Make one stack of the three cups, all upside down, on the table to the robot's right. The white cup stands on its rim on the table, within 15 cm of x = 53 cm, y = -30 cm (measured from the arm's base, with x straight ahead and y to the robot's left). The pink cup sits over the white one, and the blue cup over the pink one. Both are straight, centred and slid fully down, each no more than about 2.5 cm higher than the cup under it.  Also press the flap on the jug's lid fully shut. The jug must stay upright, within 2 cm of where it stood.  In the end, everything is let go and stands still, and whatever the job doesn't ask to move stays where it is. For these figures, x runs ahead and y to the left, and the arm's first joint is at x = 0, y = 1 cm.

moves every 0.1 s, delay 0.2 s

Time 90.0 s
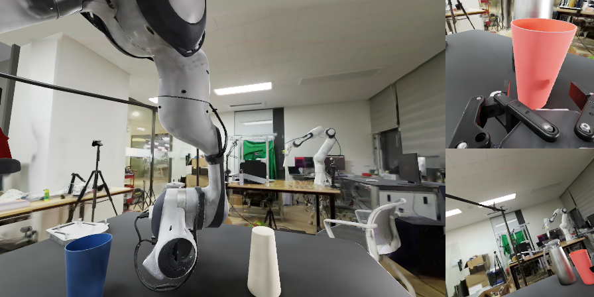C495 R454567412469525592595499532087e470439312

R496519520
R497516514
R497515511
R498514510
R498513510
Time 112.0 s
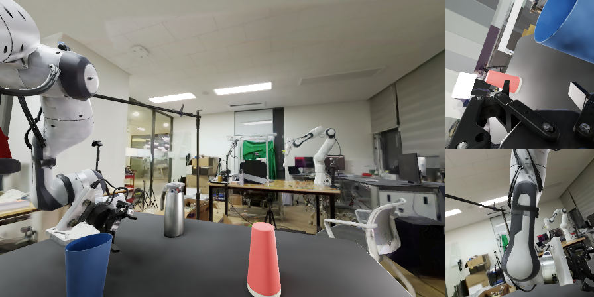C495 R430555371584519450463589472087e396449335

R462510488478498515500
R462510487477498515500
R474506491482498510500
R478505491483498510500
R481505491483498510500
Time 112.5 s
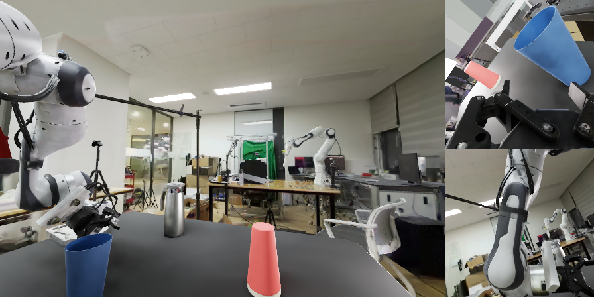C495 R417559367582523448450572453087e394452336

R482504491484499510500
R484503492484499510500
R487502493485499509500
R490501493486499508500
R492501494488499507500
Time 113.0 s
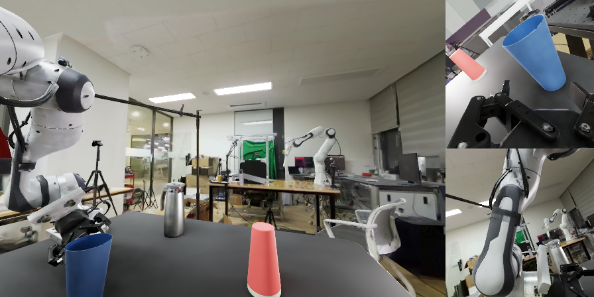C495 R408562364580525446442554439087e393455336

R494500495490500505500
R494499495489500507500
R494499494486499508500
R493499494484499510500
R495499495487499507500
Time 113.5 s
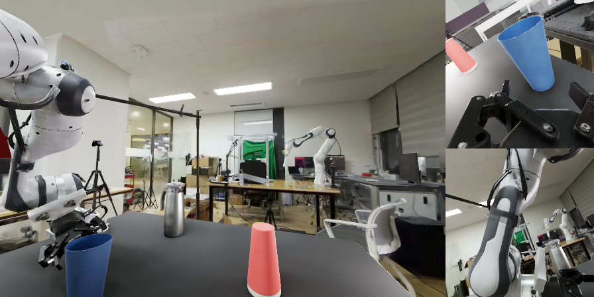C495 R406564363579527445439543433087e394456337

R498499496478495514500
R500498497467491522500
R501497498472492518500
R504497501482494511500e503504502
R505497502491496504500e499502500
